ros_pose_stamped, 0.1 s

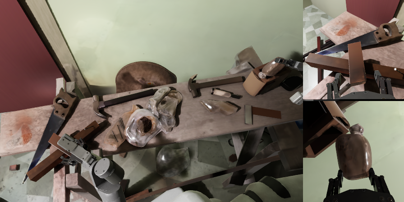R 304 -727 241, 79 -8 -60, 43 77 47, 52. L 497 170 128, 76 36 -54, 42 -91 0, 71. Camera 120 43 989, 39 -26 -88, -55 -83 0
right_pose: {position: {x: 0.3041, y: -0.7267, z: 0.2414}, orientation: {x: 0.318, y: 0.837, z: 0.115, w: 0.430}}
right_gripper: {position: 0.0521}
left_pose: {position: {x: 0.4971, y: 0.1697, z: 0.1280}, orientation: {x: -0.856, y: -0.190, z: -0.469, w: 0.104}}
left_gripper: {position: 0.0712}

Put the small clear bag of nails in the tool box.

right_pose: {position: {x: 0.3113, y: -0.7437, z: 0.2420}, orientation: {x: 0.252, y: 0.857, z: 0.076, w: 0.443}}
right_gripper: {position: 0.0116}
left_pose: {position: {x: 0.4971, y: 0.1696, z: 0.1280}, orientation: {x: -0.856, y: -0.191, z: -0.469, w: 0.104}}
left_gripper: {position: 0.0721}
